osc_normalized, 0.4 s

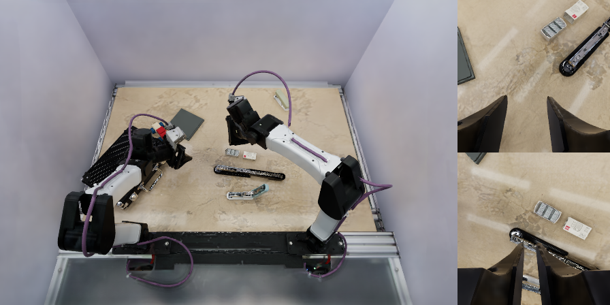R 340 -15 178, 55 30 -78, 27 -95 -18, 14. L 317 163 114, 51 -74 -44, -81 -59 5, 49. Camera -135 4 957, 47 0 -88, 0 -100 0

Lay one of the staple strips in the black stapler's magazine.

[0.176, 0.112, -0.411, -0.129, 0.140, -0.504, 0.68, -0.005, -0.005, -0.003, -0.007, 0.008, 0.001, -0.13]
